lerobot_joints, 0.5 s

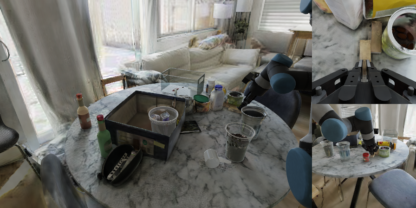R joints -234 -58 109 -151 -67 -66, 543 -361 37, 41 10 -90, 24 -97 0, 7. Camera 107 520 520, 71 -53 -46, -61 -79 -3
{"j1.pos": -234.4, "j2.pos": -57.6, "j3.pos": 109.0, "j4.pos": -151.3, "j5.pos": -66.7, "j6.pos": -66.1, "grip.pos": 8}

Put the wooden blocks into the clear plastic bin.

{"j1.pos": -233.5, "j2.pos": -60.6, "j3.pos": 107.3, "j4.pos": -145.6, "j5.pos": -70.1, "j6.pos": -65.3, "grip.pos": 42}
